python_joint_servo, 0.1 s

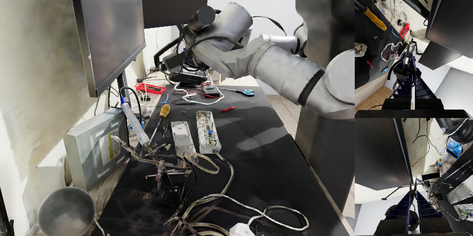R joints 9 -21 2 -117 -93 36 -66, 401 -104 229, 78 62 -10, -15 3 -99, 19. L joints -24 30 -25 -112 81 46 20, 368 -86 268, 29 -92 -25, 47 -9 88, 8. Camera 337 750 406, 8 -91 -41, -100 -9 -1
right.servo_j([0.152, -0.370, 0.038, -2.040, -1.629, 0.635, -1.143])
right.gripper.move(0.019)
left.servo_j([-0.421, 0.523, -0.435, -1.954, 1.415, 0.795, 0.350])
left.gripper.move(0.008)

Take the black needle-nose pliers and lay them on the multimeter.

right.servo_j([0.152, -0.371, 0.038, -2.041, -1.629, 0.634, -1.143])
right.gripper.move(0.000)
left.servo_j([-0.421, 0.523, -0.435, -1.954, 1.414, 0.795, 0.350])
left.gripper.move(0.000)
